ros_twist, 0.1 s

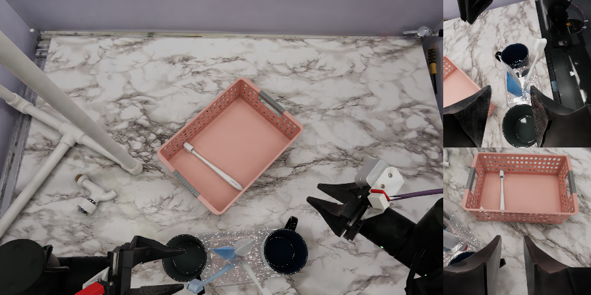R 260 -166 225, 62 73 -29, 76 -65 0, 26. L 129 70 257, 2 -99 -15, -97 1 -22, 46. Camera 148 0 756, 34 1 -94, 2 -100 0

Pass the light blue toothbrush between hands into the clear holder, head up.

right_twist: {linear: {x: 0.000, y: 0.000, z: 0.000}, angular: {x: 0.00, y: 0.00, z: 0.00}}
right_gripper: {position: 0.027}
left_twist: {linear: {x: -0.008, y: -0.004, z: -0.023}, angular: {x: 0.00, y: 0.03, z: 0.00}}
left_gripper: {position: 0.047}
